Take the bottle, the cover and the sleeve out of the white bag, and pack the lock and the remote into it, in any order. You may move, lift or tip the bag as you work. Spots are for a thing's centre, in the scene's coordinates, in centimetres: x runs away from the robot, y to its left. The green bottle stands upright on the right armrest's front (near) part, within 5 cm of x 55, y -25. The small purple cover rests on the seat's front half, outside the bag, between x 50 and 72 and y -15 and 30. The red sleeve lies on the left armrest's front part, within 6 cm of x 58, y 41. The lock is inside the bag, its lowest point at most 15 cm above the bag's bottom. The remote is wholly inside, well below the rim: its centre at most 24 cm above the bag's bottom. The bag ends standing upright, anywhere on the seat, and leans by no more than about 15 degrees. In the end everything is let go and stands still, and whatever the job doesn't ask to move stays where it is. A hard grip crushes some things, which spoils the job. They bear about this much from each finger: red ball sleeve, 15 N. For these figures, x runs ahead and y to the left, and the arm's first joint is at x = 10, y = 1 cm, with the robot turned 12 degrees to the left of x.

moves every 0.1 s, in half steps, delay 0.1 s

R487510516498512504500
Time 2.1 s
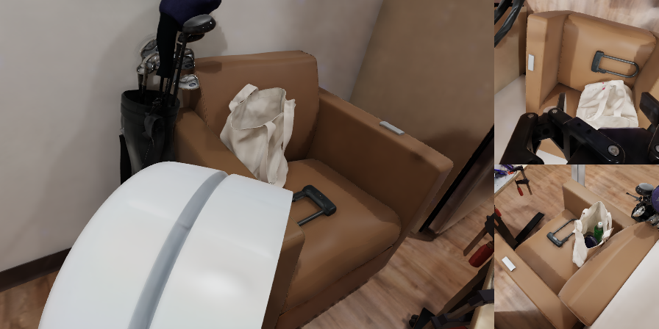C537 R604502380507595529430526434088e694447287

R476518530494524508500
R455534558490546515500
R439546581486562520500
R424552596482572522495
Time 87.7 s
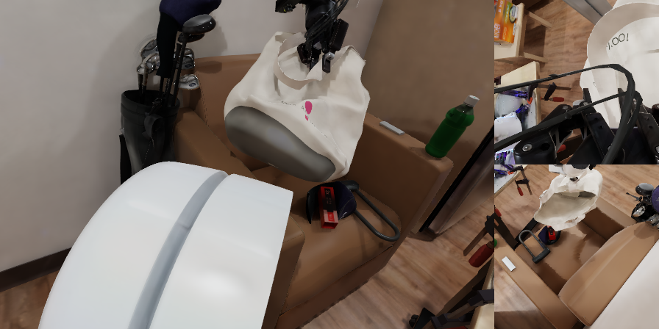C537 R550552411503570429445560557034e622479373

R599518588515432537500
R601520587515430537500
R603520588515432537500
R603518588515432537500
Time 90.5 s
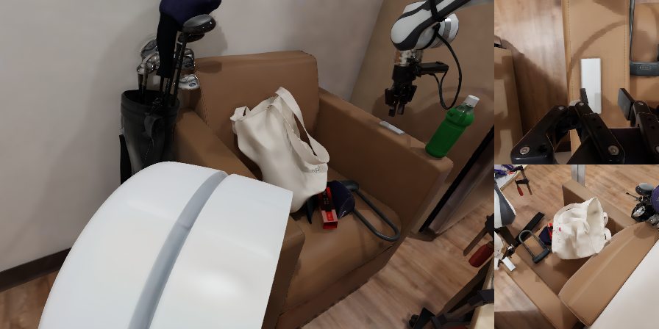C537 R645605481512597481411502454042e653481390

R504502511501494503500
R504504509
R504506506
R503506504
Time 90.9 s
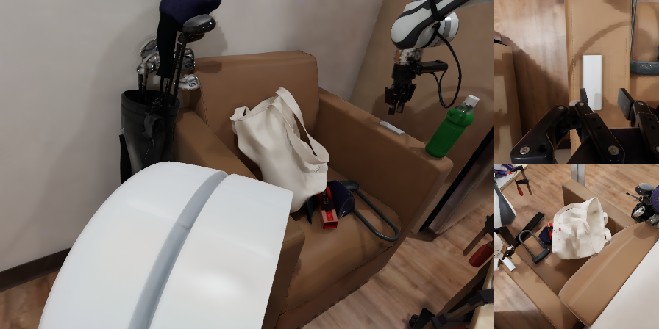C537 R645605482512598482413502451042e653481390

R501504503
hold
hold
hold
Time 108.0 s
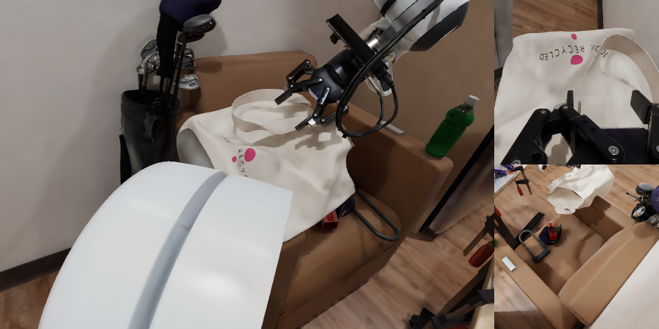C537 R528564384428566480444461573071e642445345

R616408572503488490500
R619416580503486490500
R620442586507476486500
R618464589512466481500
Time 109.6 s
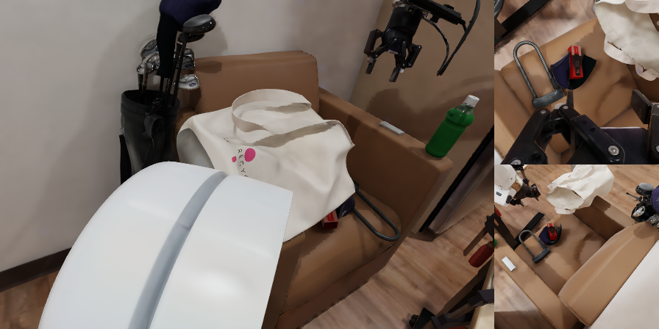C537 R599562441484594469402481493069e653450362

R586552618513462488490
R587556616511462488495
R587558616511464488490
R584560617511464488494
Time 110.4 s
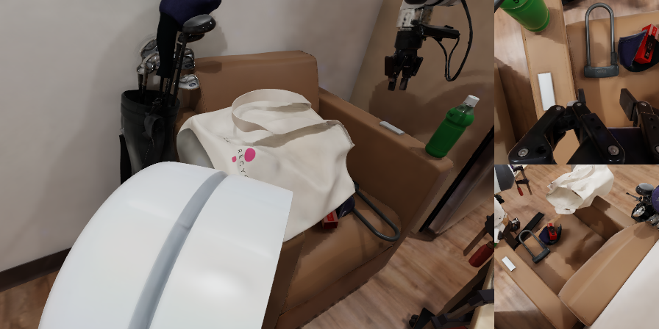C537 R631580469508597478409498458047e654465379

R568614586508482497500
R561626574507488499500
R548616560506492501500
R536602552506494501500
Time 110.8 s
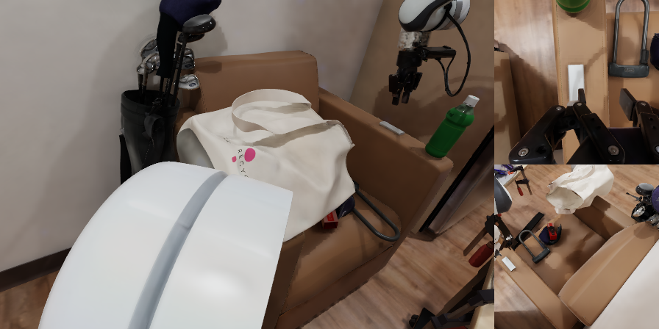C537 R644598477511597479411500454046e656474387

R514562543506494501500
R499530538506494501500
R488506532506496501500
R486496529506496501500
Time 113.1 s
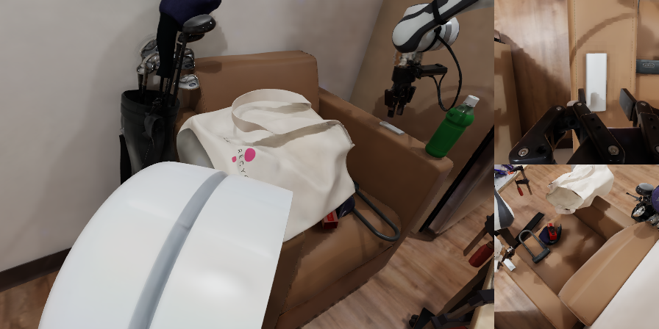C537 R646608482511598482412501452046e656483392

R502520487
R502518487
R502518487
R502518487499500502500
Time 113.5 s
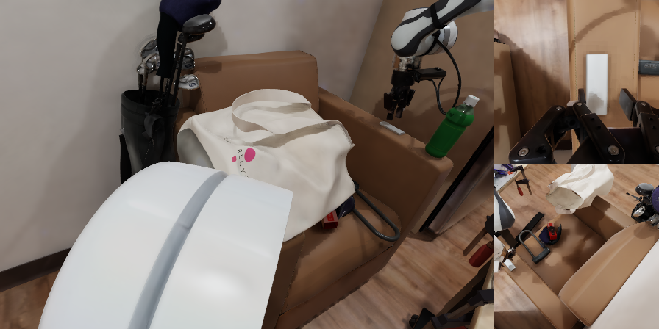C537 R646611482511598482413501452046e656484392

R502518487
R502518487
R502520487
R501518489
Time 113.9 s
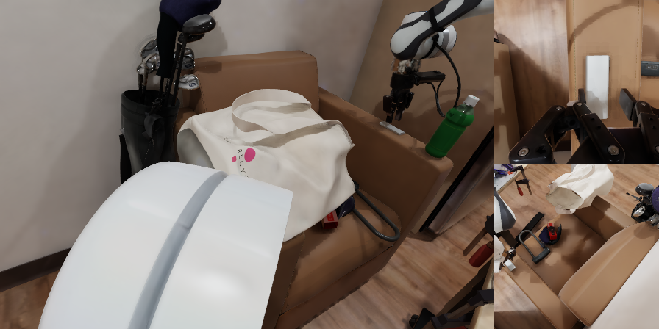C537 R646613481511598482413501451046e656485393

R501520489
R501520489
R502518492
R502520492
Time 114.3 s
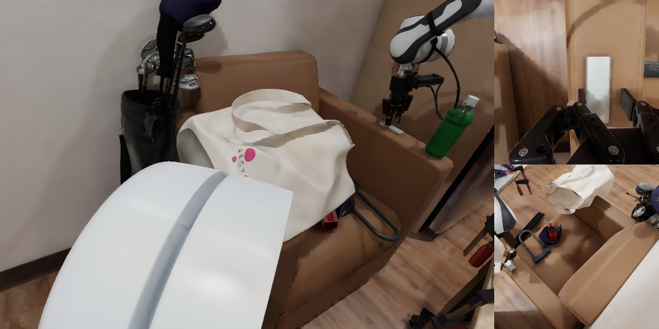C537 R646616481511598482413501451046e656486393

R502520492
R501518494
R501520494
R500520496
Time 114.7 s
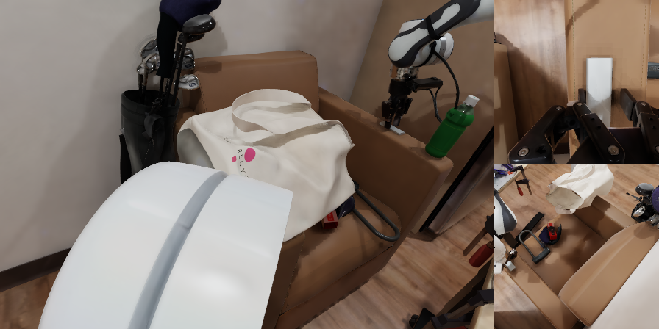C537 R646618480511598482413501451046e655488394

R500518496
R499520497
R500500500
hold
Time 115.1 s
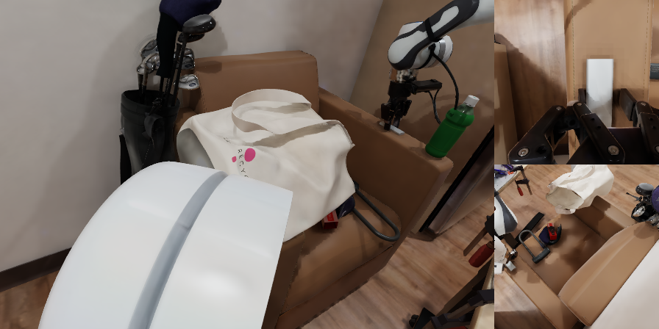C537 R646619480511598482413501451046e655488394

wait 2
R500498500
R500496500
R500496500500500500460
R501496498500500500460
R501496498500500500460
R500498496500500500468
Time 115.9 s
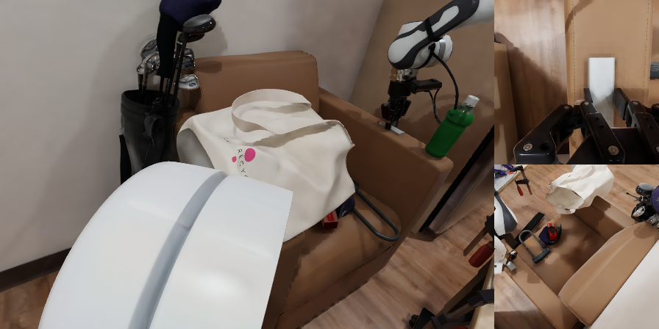C537 R646619481511598483413501451031e655488394

R500498496500500500469
R500498496500500500469
R500498496500500500469
R500498496
R500498496
R500498496
R500498496
R500498496
R500498496
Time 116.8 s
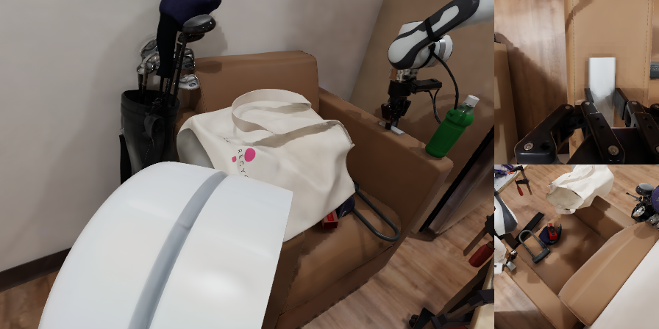C537 R646619481511598483413501451031e655488394

R502498496
hold
hold
hold
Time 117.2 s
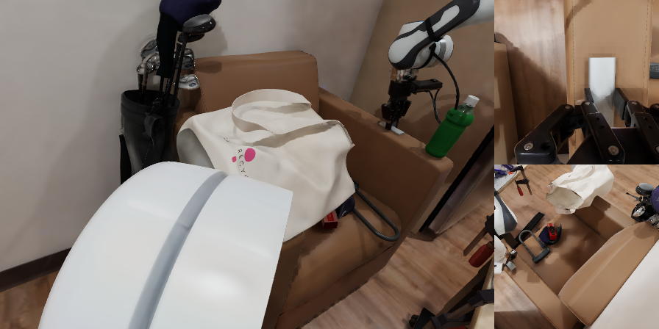C537 R646619480511598483413501451031e655488394

R497482501
R496466503
R488440501
R479418496
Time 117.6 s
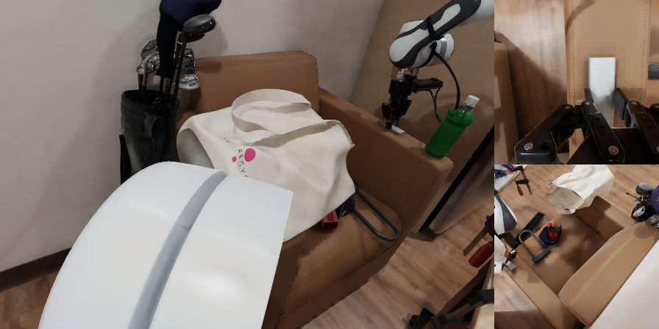C537 R646616481510598484413501451031e656485393

R452408471490512511490
R427408449483524520490
R401416430476536530490
R390426420473544536490
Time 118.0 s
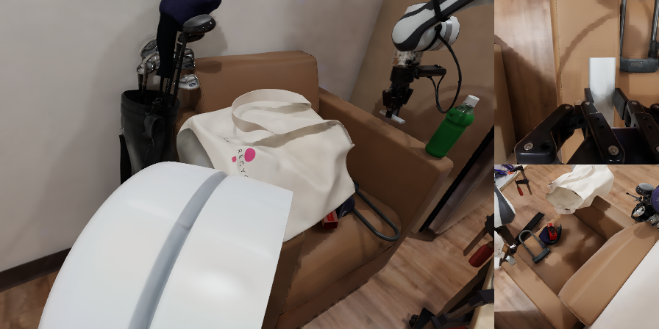C537 R637604477502598479410492457031e656479390

R386436415473548540490
R385440413473548540490
R388448407469548538490
R389452401468548537490
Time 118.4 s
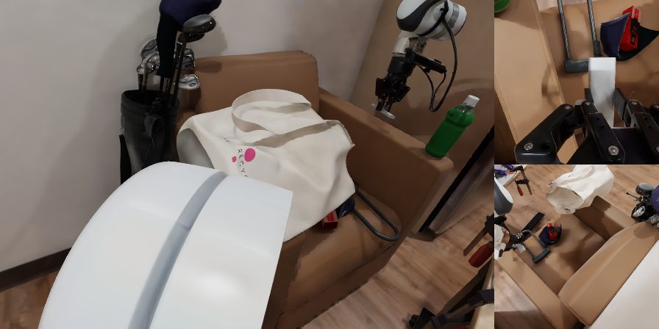C537 R620596465477592469407470479031e659472386

R392462398459550533490
R396470396452550527490
R401480394447548525490
R401486394445548524490
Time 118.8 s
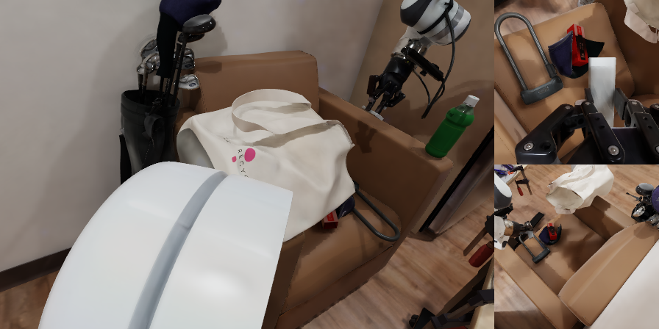C537 R604593449456580459411455508031e661469384

R401492394443548525490
R402494397441548524490
R403496399441548524490
R402498401441548524490
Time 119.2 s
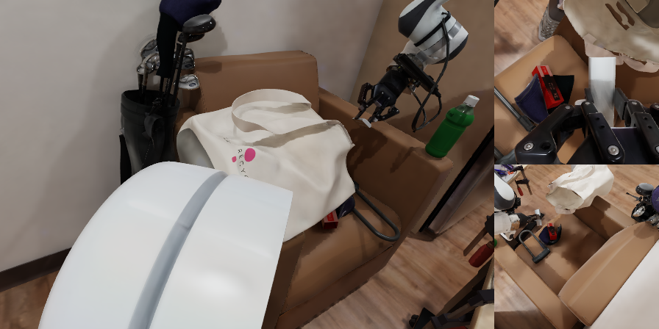C537 R590593431438562451422452539031e661469384

R415500421449542521490
R426500438457536519490
R451498473471526512490
R470494501483518507490
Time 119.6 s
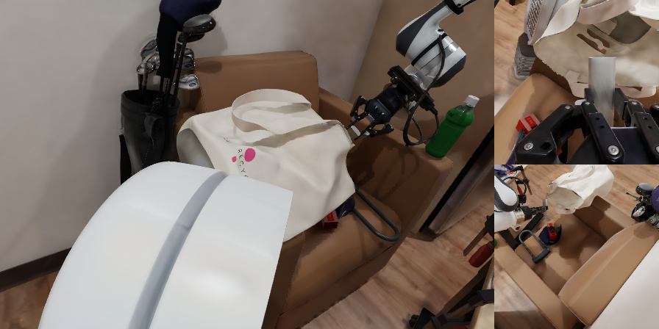C537 R580595416426545450433456560031e662470385

R481492520489514504490
R486490529494512504490
R484490528495510502490
R485490526495510502490
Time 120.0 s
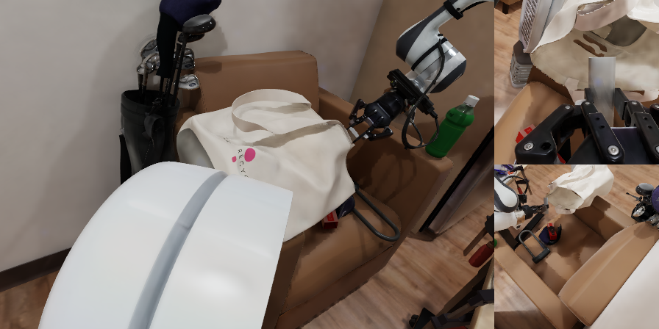C537 R579594416424543451435457563031e663470385

R486494524496508503490
R490496520
R494500512
R496504507
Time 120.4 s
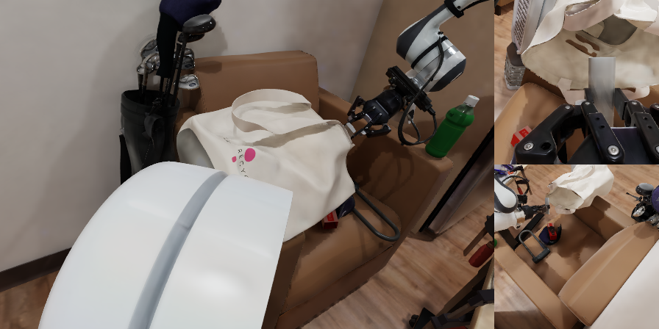C537 R578593419422542453438458566031e663470385

R497504501
hold
hold
hold
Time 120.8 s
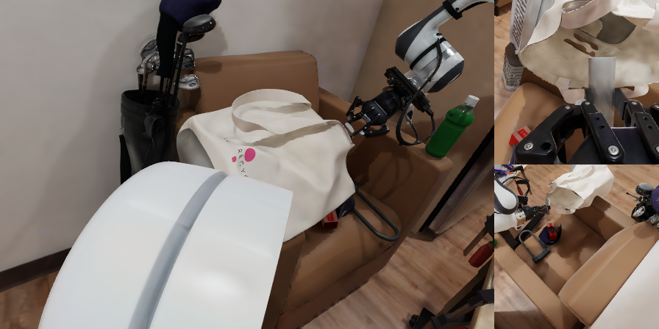C537 R577594419422541453438458566031e663471386

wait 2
R488502489
R475504478501504503490
R453510460500508504490
R439520444502510505490
R452520449503506504490
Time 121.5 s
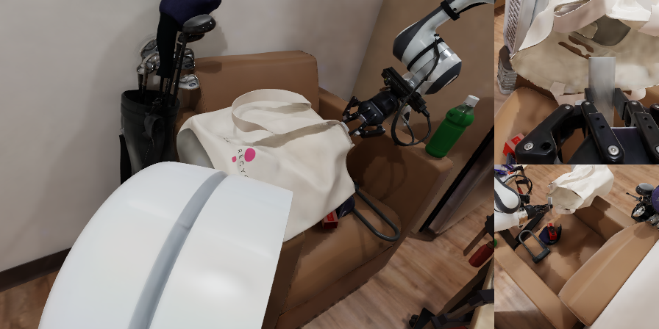C537 R571593417419538456442458570031e662472386

R451526446505506503490
R447526446505508503490
R459522457505506503490
R459526457506502501490
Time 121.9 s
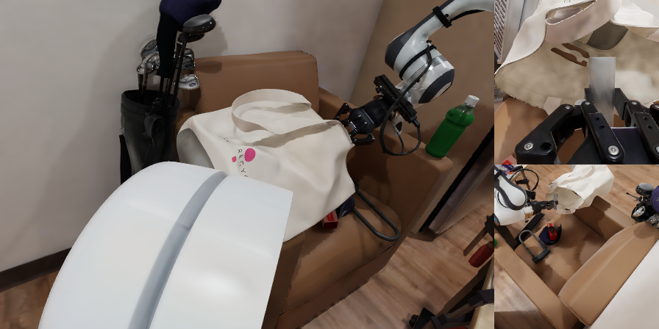C537 R562596410416536460447457573031e660473387

R461528462506500501490
R459532466507500499490
R456536467507498499490
R455538468507498499490
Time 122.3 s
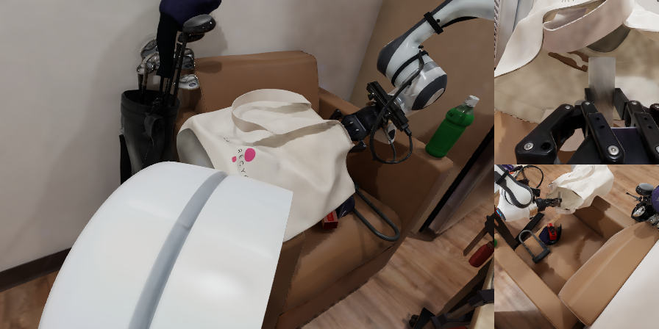C537 R556599405415536461448456573031e657475388

R455540475505498498490
R456538480505498498490
R459536484507498499490
R466534487506498501490
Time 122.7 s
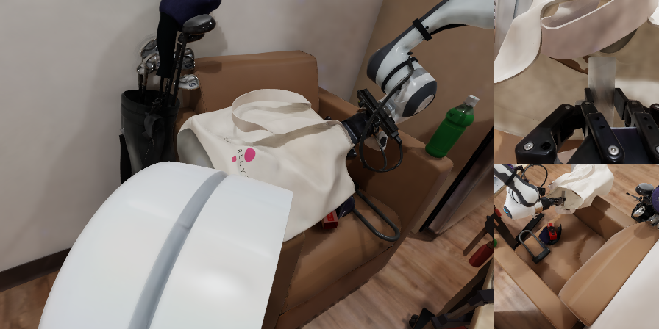C537 R550602402415536461448457573031e654478389

R477526493506498501490
R480524495506498501490
R483522494507498499490
R481522493507498499490
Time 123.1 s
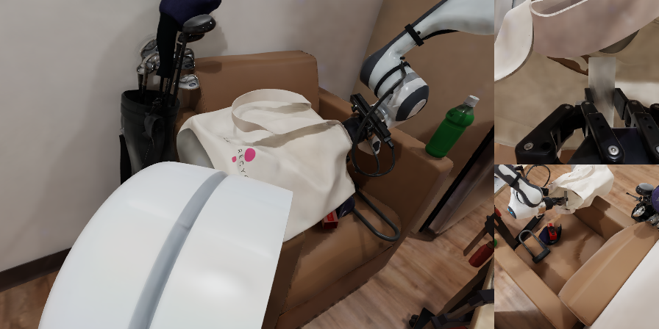C537 R546605401415535461448456573031e652481390

R480522490507498499490
R480522490507498499490
R483522489507498499490
R488520492507498499490
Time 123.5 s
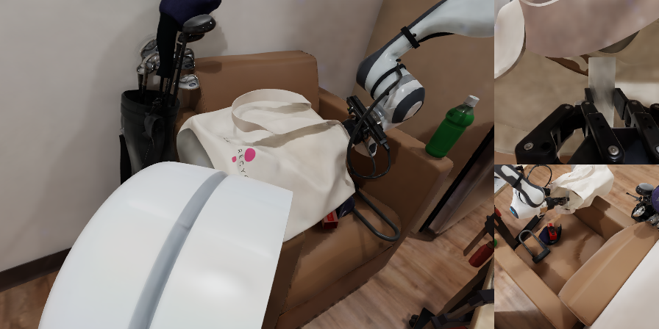C537 R544606400415535461448456573031e651482390

R492516494505498498490
R496514496505498498490
R497512496505498498490
R497512496505498498490
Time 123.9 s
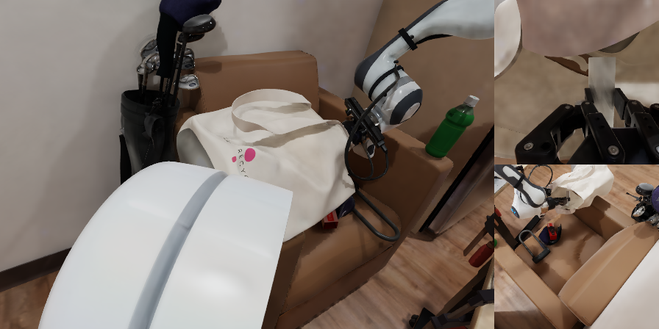C537 R543607400415535461448456573031e650483391

R497512496505498498490
R497512496505498498490
R499510497
R503506499
R504504500
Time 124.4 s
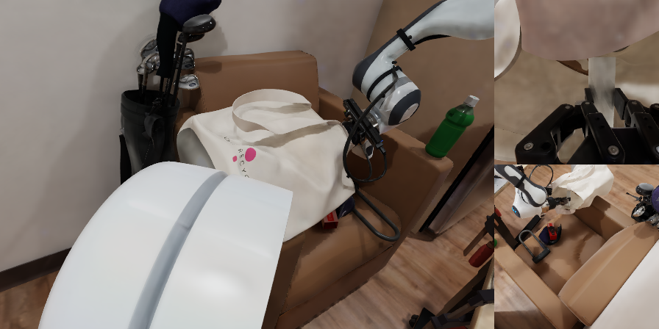C537 R542608399415536461447455572031e649483390

R504502502
R504500502
hold
hold
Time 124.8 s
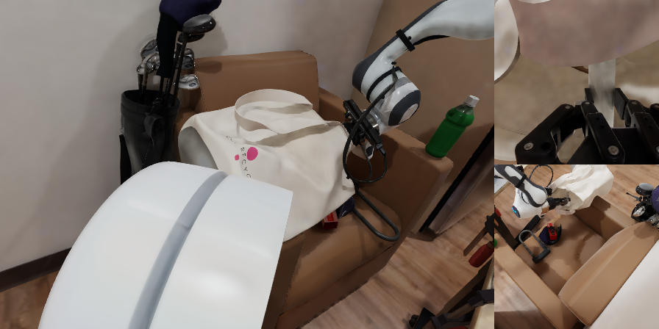C537 R543608399415537461447455572031e649483390

hold
hold
R501498498500500500519
R501498498500500500519
R501498498500500500519
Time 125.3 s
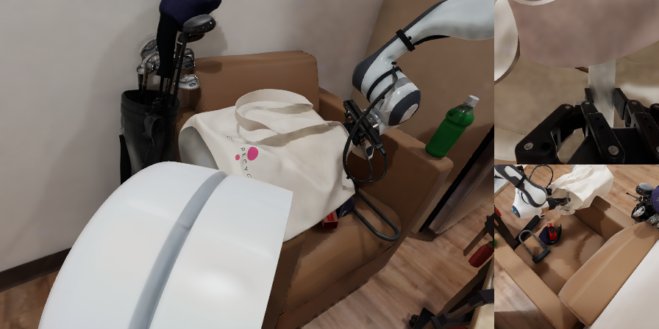C537 R543608399415537461447455572038e649483390

R501498498500500500513
hold
hold
hold
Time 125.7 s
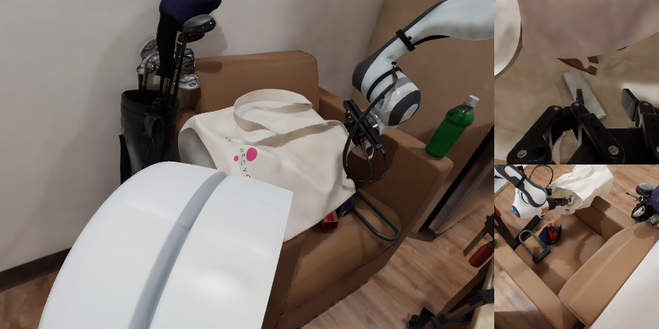C537 R543608399415537462448455572050e649483390

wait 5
R515490505
R528482512
R550468525
R570454533
R586446539
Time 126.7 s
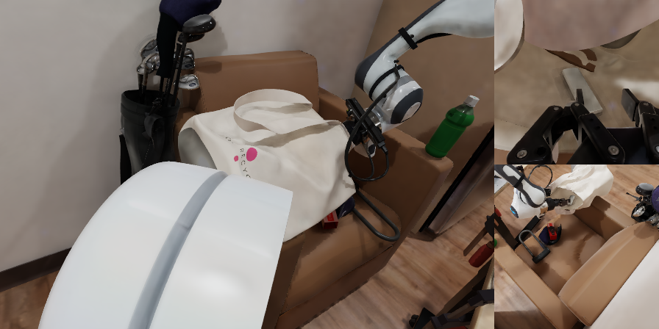C537 R547606403415538463448454572050e651481389

R595442537
R595440535496496500500
R592438531495496497500
R573442524509488509500
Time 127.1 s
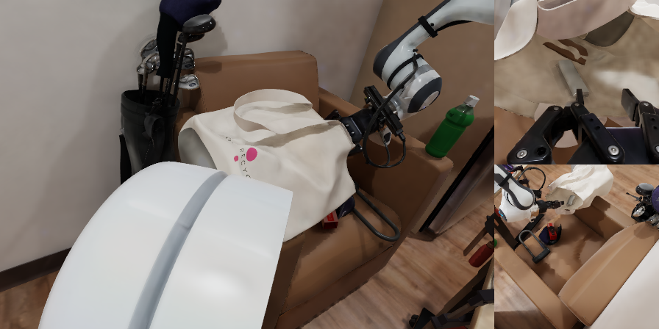C537 R559599411414537464449452571050e657475387

R558444518524480519500
R545450514540472532500
R537456512550468539500
R530460515554466543500
